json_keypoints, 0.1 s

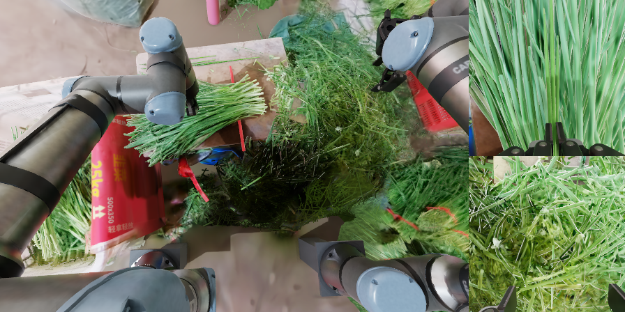R 577 -393 181, 0 0 -100, 97 -23 0, 87. L 540 167 86, 1 -6 -100, 99 10 0, 7. Camera 222 60 738, 22 -3 -98, -3 -100 2
{"right": {"points": [577.0, -393.5, 300.6, 525.1, -380.7, 180.4, 629.6, -405.9, 180.7]}, "left": {"points": [539.7, 173.7, 205.9, 553.7, 168.2, 86.1, 527.1, 165.4, 86.1]}}

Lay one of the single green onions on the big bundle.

{"right": {"points": [577.0, -393.5, 300.6, 525.0, -380.7, 180.4, 629.7, -405.9, 180.7]}, "left": {"points": [538.2, 173.5, 200.6, 551.5, 168.0, 80.8, 525.2, 165.3, 80.9]}}
